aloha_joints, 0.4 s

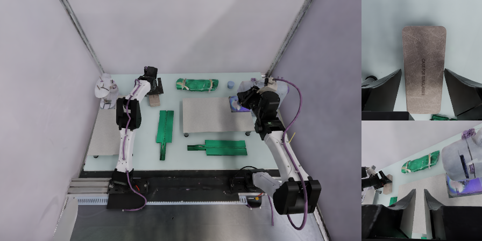R joints 2 59 49 -3 -5 31, 363 -255 279, 97 13 -22, 0 -86 -51, 16. L joints -11 145 125 -39 -13 -19, 579 222 32, 55 12 -83, 21 -98 -1, 81. Camera -183 19 958, 51 2 -86, 0 -100 -2
[-0.200, 2.527, 2.186, -0.685, -0.232, -0.328, 0.93, 0.032, 1.036, 0.852, -0.047, -0.094, 0.536, 0.18]

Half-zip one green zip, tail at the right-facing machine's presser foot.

[-0.233, 2.266, 2.039, -0.701, -0.282, -0.328, 0.94, 0.287, 1.051, 0.924, -0.248, 0.109, 0.530, 0.19]
